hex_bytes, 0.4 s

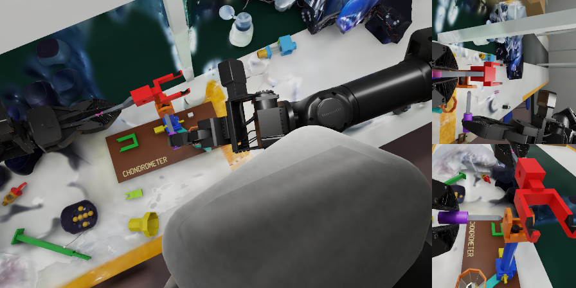R -95 650 139, -73 68 1, 66 71 24, 18. L -224 603 201, 86 30 40, 42 2 -91, 8. Camera 873, 0 98 20, 100 0 0

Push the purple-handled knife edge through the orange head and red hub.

800800800800800800FFF83D86993B7758797F1FFF
